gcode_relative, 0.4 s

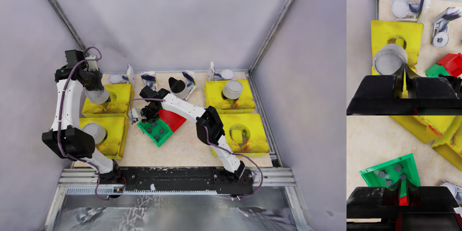R 286 139 97, -16 54 -83, 87 47 14, 14. L 401 371 260, 62 7 -78, 10 -100 -1, 3. Camera -111 -23 857, 49 3 -87, 0 -100 -3

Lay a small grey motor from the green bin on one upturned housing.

T1 G91 G1 X-1.1 Y0.2 Z-1.0 A-0.2 B0.0 C0.0 S14.0
T2 G91 G1 X-0.4 Y0.8 Z-1.3 A0.2 B0.1 C-0.2 S0.0
